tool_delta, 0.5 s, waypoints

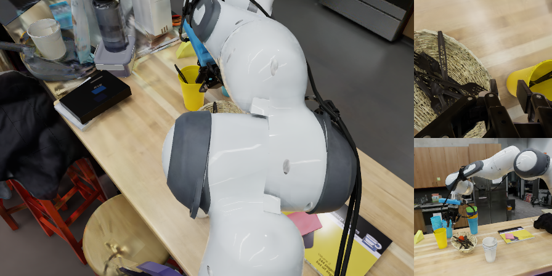R -23 651 706, -41 91 1, -33 -16 93, 29. Camera 813, -1 78 62, 100 1 0

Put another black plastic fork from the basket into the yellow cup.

R516392514531448446499
